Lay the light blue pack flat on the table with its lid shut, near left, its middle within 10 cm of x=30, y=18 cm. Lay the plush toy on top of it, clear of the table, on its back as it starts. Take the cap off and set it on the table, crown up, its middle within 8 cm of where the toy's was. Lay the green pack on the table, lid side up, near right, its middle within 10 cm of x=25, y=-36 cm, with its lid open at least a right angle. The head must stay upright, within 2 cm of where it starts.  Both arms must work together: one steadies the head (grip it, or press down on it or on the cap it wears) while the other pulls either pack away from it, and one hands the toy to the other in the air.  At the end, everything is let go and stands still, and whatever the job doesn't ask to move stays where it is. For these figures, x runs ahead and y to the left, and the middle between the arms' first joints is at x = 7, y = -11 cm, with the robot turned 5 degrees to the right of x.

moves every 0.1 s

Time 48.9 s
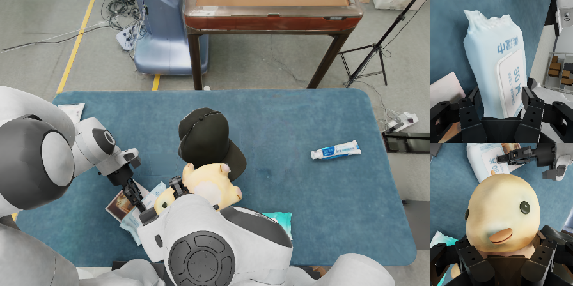C567 R477647275481591536459460582073e589557198 L432706280546559433532419451056e425564268

L487481519500501500500
L486479519501503499500
L495478516504508497500
L502478512507513494500
L509480506507514494500
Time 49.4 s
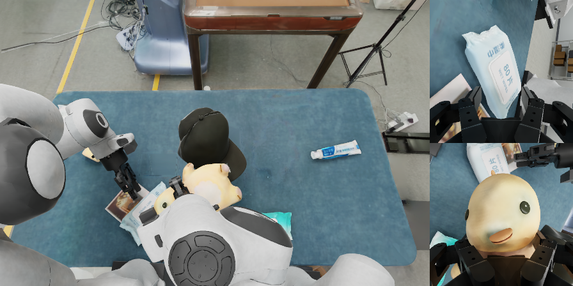C567 R477647275481591536459460582073e589557198 L430696289541561432520421441056e426561263

L509483505507514494500
L508484504508514493500
L508483504508514493500
L509482503508514494500
L509483504508514494500
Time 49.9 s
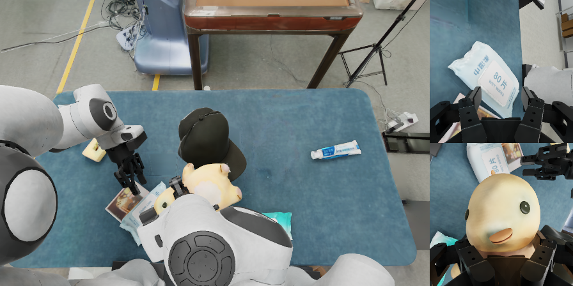C567 R477647275481591536459460582073e589557198 L436687292531567432493431428056e428556254

L510483504508514494495
L509482504507514494495
L510481504508514494500
L511480505508514493500
L511478505508514493500
